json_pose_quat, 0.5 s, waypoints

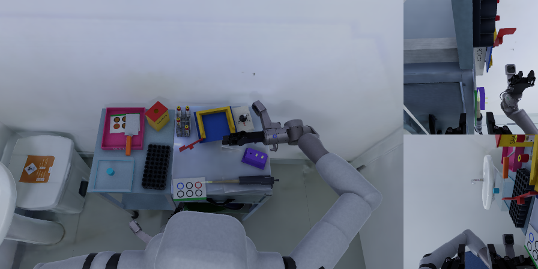R 429 -82 177, -13 99 0, -1 0 -100, 29. L 219 83 2, 90 -43 0, 0 0 100, 26. Camera 30 -1 1134, 40 1 -92, 2 -100 0
{"right": {"position": [0.429, -0.082, 0.177], "rotation": [0.706, -0.706, -0.044, 0.049], "gripper": 0.029}, "left": {"position": [0.219, 0.083, 0.002], "rotation": [0.597, 0.598, 0.378, 0.378], "gripper": 0.026}}

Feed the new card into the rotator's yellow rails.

{"right": {"position": [0.429, -0.082, 0.178], "rotation": [0.707, -0.705, -0.044, 0.048], "gripper": 0.028}, "left": {"position": [0.242, 0.073, 0.002], "rotation": [0.596, 0.599, 0.378, 0.378]}}
